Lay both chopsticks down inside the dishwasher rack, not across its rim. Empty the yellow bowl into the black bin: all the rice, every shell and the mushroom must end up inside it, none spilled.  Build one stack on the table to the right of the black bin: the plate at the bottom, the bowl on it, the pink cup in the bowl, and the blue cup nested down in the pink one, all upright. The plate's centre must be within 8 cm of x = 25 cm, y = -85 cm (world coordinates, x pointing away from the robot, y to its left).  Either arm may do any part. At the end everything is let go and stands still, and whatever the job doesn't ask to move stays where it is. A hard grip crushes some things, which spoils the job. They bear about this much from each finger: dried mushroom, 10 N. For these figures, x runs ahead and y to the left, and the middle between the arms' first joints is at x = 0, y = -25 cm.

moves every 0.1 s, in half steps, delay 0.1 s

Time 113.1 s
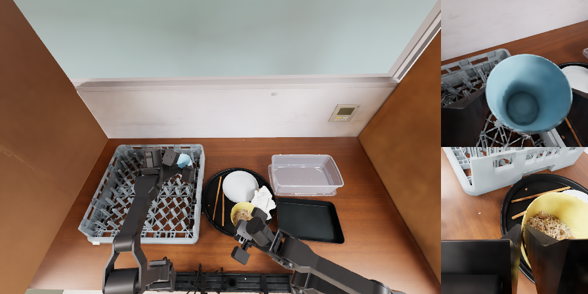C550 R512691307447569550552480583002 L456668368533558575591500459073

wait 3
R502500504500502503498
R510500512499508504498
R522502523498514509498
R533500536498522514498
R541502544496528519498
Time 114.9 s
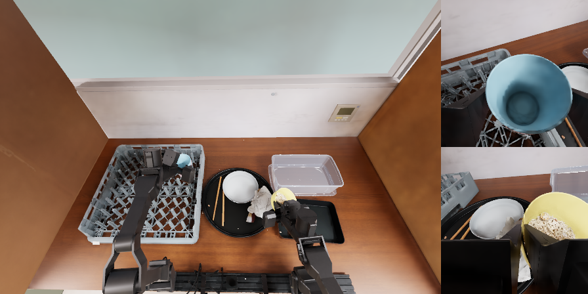C550 R555689332475540588596518519002 L456668368533558575591500459073

R590496496516536518498
R585498491515534516498
R573496489513530512498
R562498486513524509498
R548498487512518505498
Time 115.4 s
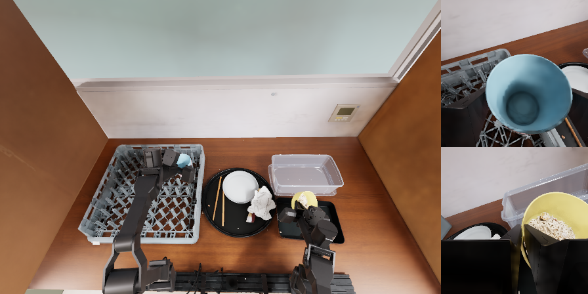C550 R576687332499526597595531492002 L456668368533558575591500459073

R535500489507514504498
R517502494503508503498
R506502497
R501502499
hold
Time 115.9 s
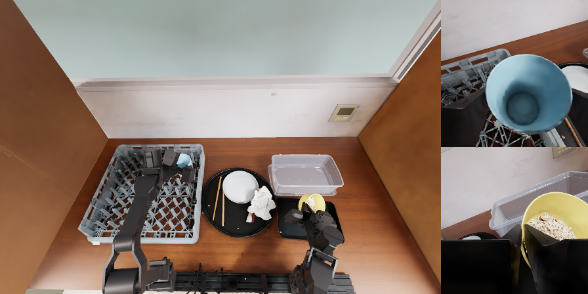C550 R582687330507521598593534486002 L456668368533558575591500459073

hold
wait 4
R500502500500500503498
R499500501502500507498
R499500501502502513498
R501498501501504520498
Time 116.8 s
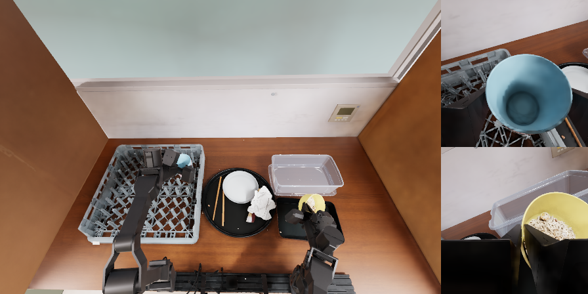C550 R582687330507521598592537486002 L456668368533558575591500459073

R503500503501506525498
R503498503504506531498
R502500504504506537498
R502500504503508541499
R502500504503508544498
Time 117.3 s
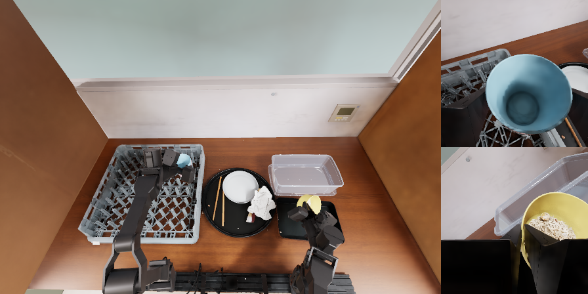C550 R582687331507521598578559482002 L456668368533558575591500459073

R504498504503508547498
R503498506503508549498
R503498506505510551498
R503498506505510554499
R503498506505510554499
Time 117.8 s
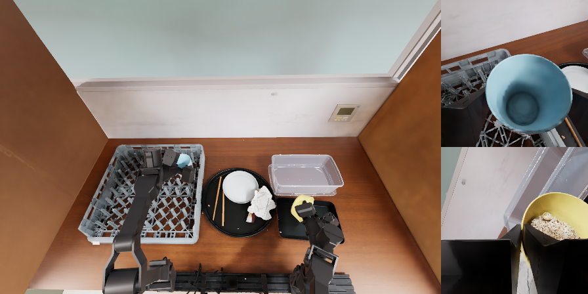C550 R582687332506521598545586478002 L456668368533558575591500459073

R503498506505510554499
R503496506505510554499
R503498506505510554499
R503498506505508551499
R503500506503508549499
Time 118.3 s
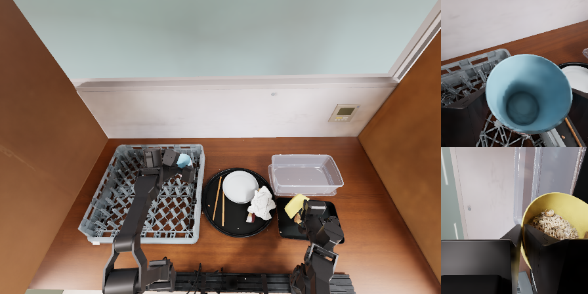C550 R583687333506521598499598479002 L456668368533558575591500459073

R503500506503508547499
R502498504504508542499
R502498504504508539499
R503500503503506535499
R503502503503506530499
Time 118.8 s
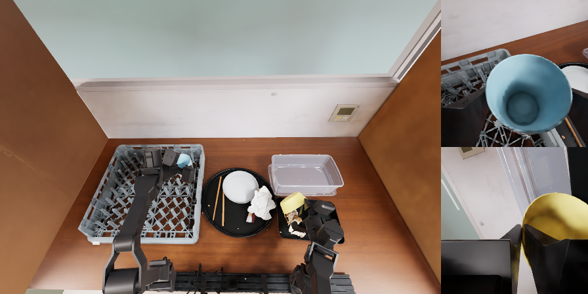C550 R584686334506521598462591483002 L456668368533558575591500459073

R503502503501504523499
R500500503501502517499
R501498501502502510499
hold
hold
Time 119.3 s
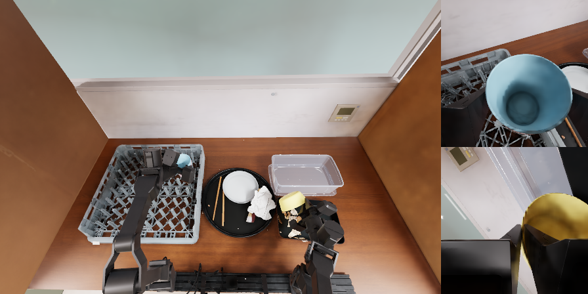C550 R584686335506520598448584486002 L456668368533558575591500459073

hold
hold
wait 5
R499496501499500499499
R495488506497496492499
R488476513494492480499
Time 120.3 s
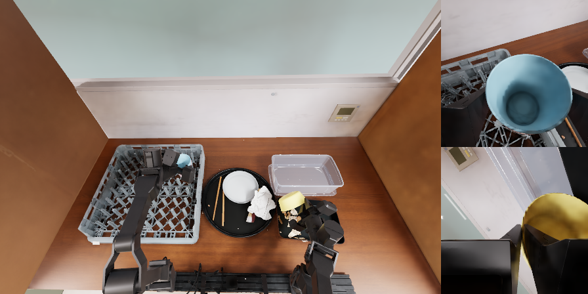C550 R584686335506521598448584485002 L456668368533558575591500459073

R482464519490488472499
R474456522489484465499
R470448521488480459499
R462442517487476455499
R458438510487476452499
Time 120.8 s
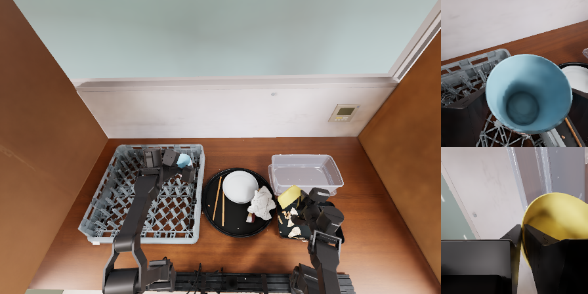C550 R578676340498529596477593471002 L456668368533558575591500459073

R455440502488474451499
R456442495490474452499
R460444490491474456499
R461450486493476461499
R470458483494480465499
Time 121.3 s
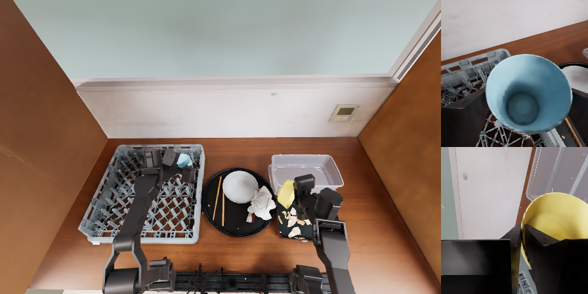C550 R567662339490540591523590463002 L456668368533558575591500459073

R478470485495484473499
R490482490498490485499
R496492496500496494499
hold
hold
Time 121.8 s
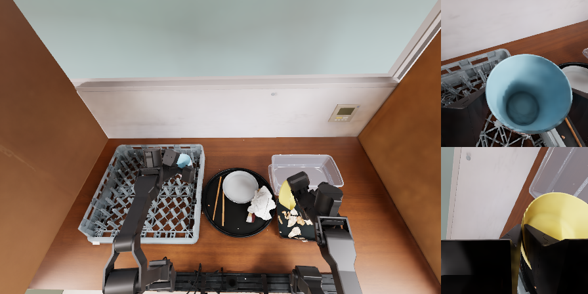C550 R563657336488544589541584464002 L456668368533558575591500459073

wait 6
R497502503500498497499
R491506513498494490499
R483512528496488480499
R473520541496480469499
R461528551496474461499
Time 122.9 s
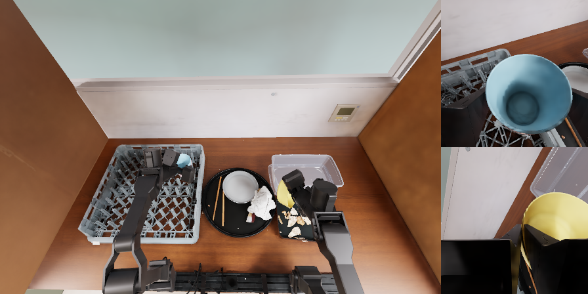C550 R561659340486547587550579466002 L456668368533558575591500459073

R447538557495468455499
R436546561495464449499
R426556560496460445499
R416566556499458442499
R407572550500454441499
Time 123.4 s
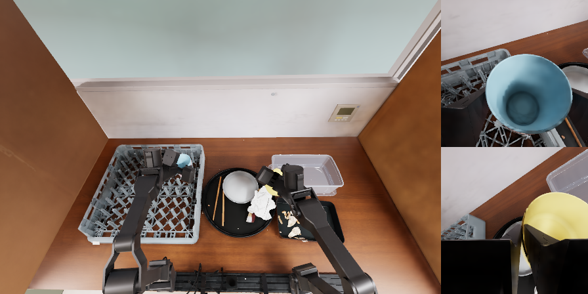C550 R545670354481557580586549486002 L456668368533558575591500459073

R400576541500452441499
R401578531502452442499
R405580521505454445499
R408576511505458450499
R421572503504464457499
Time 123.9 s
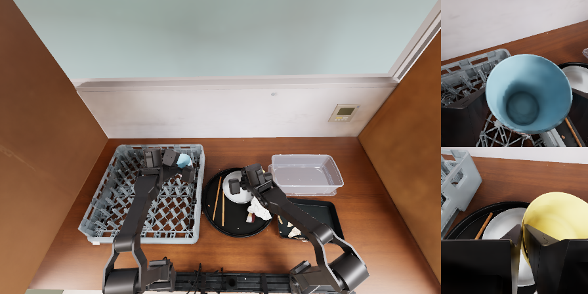C550 R522690361478565572596502528002 L456668368533558575591500459073

R436560498504470463499
R453546498503476473499
R473526497502486483499
R490510499501494493499
hold
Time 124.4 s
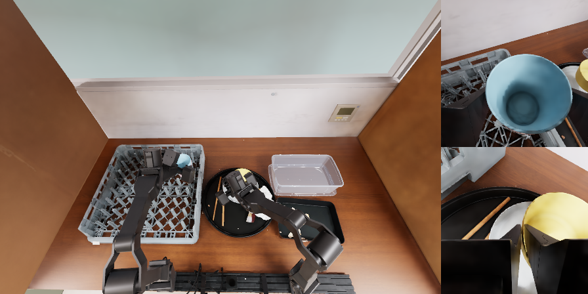C550 R509701360478569569586479548002 L456668368533558575591500459073

hold
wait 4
R499512501
R496526502
R497532503
R497528503
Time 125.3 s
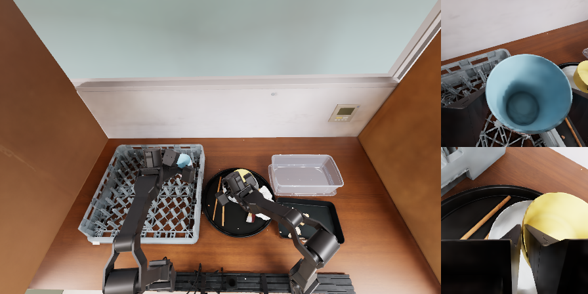C550 R509704361478569570586479547002 L456668368533558575591500459073

R499528501
R499530501
R500530500
R500522500
R500514500
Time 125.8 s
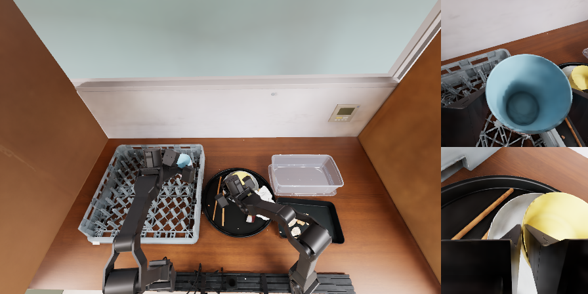C550 R508711362478569570585479547002 L456668368533558575591500459073

R500512500
R501512499
R501514499
R501508499500500500520
R501504499500500500520
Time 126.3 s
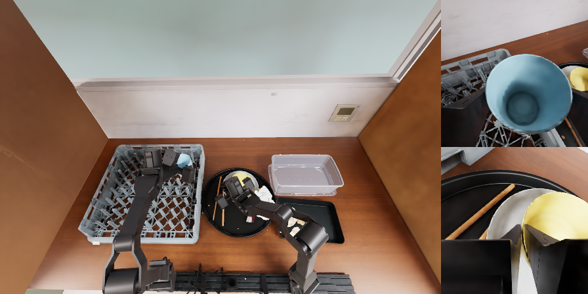C550 R508713362478568570586479547004 L456668368533558575591500459073

R501502499499500501515
hold
hold
hold
hold
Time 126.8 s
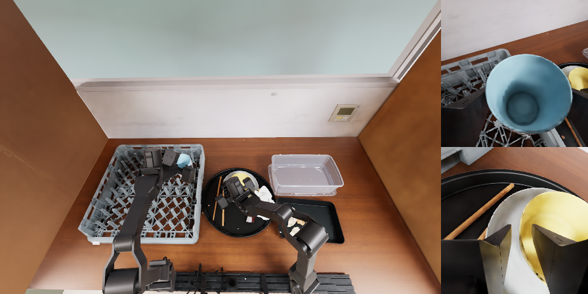C550 R509714362478568570586479547022 L456668368533558575591500459073

hold
R500490500
R500476500
R499468501
R499480501
R499482501
R500476500
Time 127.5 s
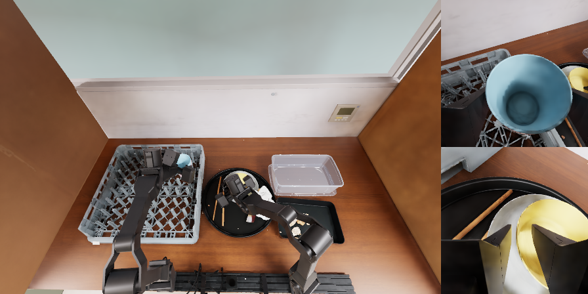C550 R509709362478569569586479547022 L456668368533558575591500459073

R500470500
R500484500
R499494501
hold
hold
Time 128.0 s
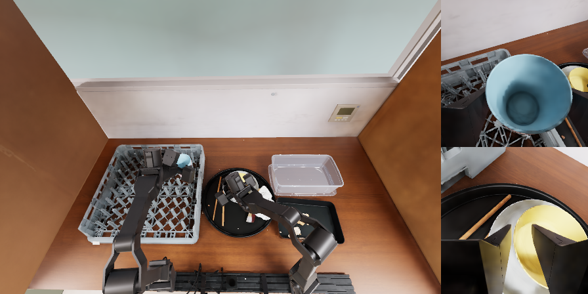C550 R509705362478569570586479547022 L456668368533558575591500459073

R504496498500500497500
R517484494498496493500
R535468486498492490500
R553452475495488487500
R566446461494486483500
R577442446492484482500
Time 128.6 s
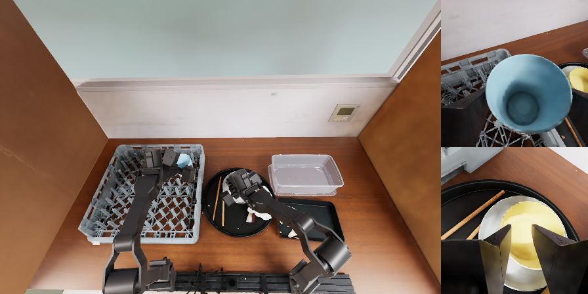C550 R516698358479572566581475553022 L456668368533558575591500459073

R584444433492482482500
R583446422491478483500
R581452412491478483500
R574460405492478485500
R564470404492480488500
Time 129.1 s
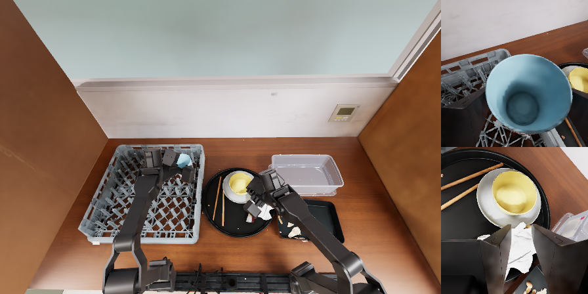C550 R537684340479579558567469567022 L456668368533558575591500459073

R554478409494482489500
R541486421494486492500
R529492439497488494500
R517496464498494496500
R505498486
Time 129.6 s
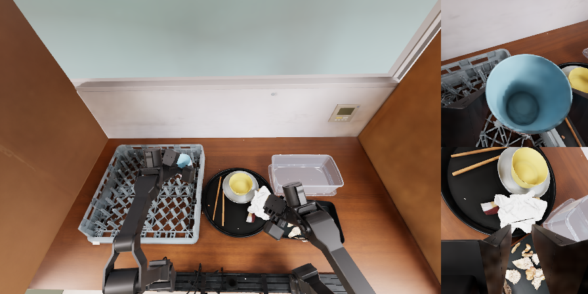C550 R548679321477583551555468577022 L456668368533558575591500459073

hold
hold
hold
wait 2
L512504505
L546510518501508501500
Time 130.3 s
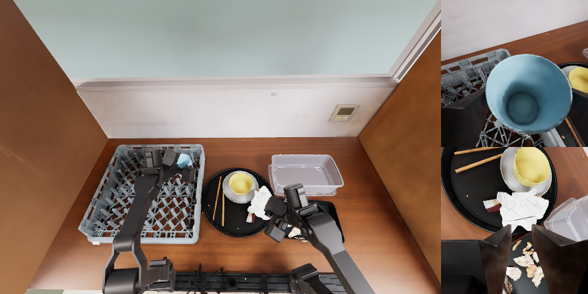C550 R548679320477583550554468578022 L456668369533557575591500459073

L596522532500518500500
L642534535500524500500
L674542527500528500500
L694550511500530500500
L699552491500528500500
